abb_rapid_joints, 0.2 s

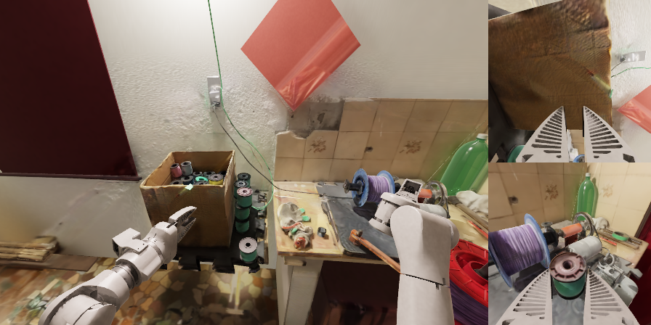R joints -67 6 17 -129 20 -64 -49, 409 -516 153, 58 -65 -49, -75 -67 1, 62. L joints 109 18 -12 -134 -109 15 16, 366 198 182, 93 -31 -18, 14 -14 98, 31. Base. Camera -118 27 613, 89 0 -45, 0 -100 0
T_ROB_R: MoveAbsJ [-66.9,5.9,17.3,-128.7,19.8,-64.0,-48.8], vmax, fine, tool0;
T_ROB_R: g_MoveTo 62.0;
T_ROB_L: MoveAbsJ [108.8,18.2,-12.2,-134.5,-108.6,15.3,15.8], vmax, fine, tool0;
T_ROB_L: g_MoveTo 31.1;
Set_base [0.0,0.0,0.0];

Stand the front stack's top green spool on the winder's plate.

T_ROB_R: MoveAbsJ [-67.2,6.1,17.8,-124.5,18.4,-58.5,-47.7], vmax, fine, tool0;
T_ROB_R: g_MoveTo 55.8;
T_ROB_L: g_MoveTo 31.6;
Set_base [0.1,-0.1,0.0];
